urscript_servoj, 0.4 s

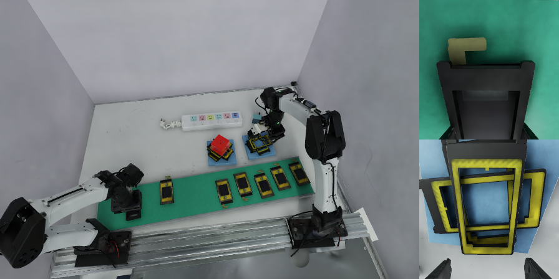R joints 15 126 102 -66 0 -90, 406 -291 69, -2 0 -100, 97 25 -2, 68. L joints -38 69 31 -52 0 -46, 123 305 44, -1 0 -100, 13 -99 -1, 57. Camera -180 -6 967, 55 -1 -84, -6 -100 -3
servoj([0.2634, 2.2000, 1.7719, -1.1589, 0.0025, -1.5647]) # right
rq_move(72) # right
servoj([-0.6596, 1.2107, 0.5394, -0.9028, 0.0061, -0.7952]) # left
rq_move(102) # left

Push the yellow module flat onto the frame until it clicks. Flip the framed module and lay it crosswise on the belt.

servoj([0.2647, 2.1951, 1.7684, -1.1514, -0.0039, -1.5642]) # right
rq_move(71) # right
rq_move(69) # left
